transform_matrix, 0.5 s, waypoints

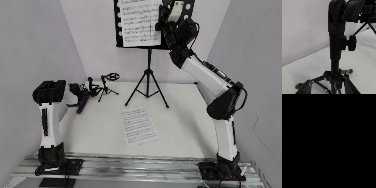R 461 -80 629, 72 29 63, -40 92 3, 9. L 544 353 101, 73 -68 -6, -68 -73 1, 50. Camera -178 1 665, 76 1 -65, 3 -100 1
right matrix: 0.568 -0.399 0.720 0.461 0.274 0.916 0.292 -0.080 -0.776 0.032 0.630 0.629; gripper: 0.009
left matrix: 0.050 -0.683 0.729 0.544 -0.033 -0.730 -0.682 0.353 0.998 0.010 -0.059 0.101; gripper: 0.050

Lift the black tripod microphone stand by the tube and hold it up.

right matrix: 0.661 -0.232 0.714 0.500 0.165 0.973 0.163 -0.104 -0.732 0.011 0.681 0.625; gripper: 0.000
left matrix: -0.002 -0.759 0.651 0.569 -0.001 -0.651 -0.759 0.319 1.000 -0.002 0.001 0.106; gripper: 0.032
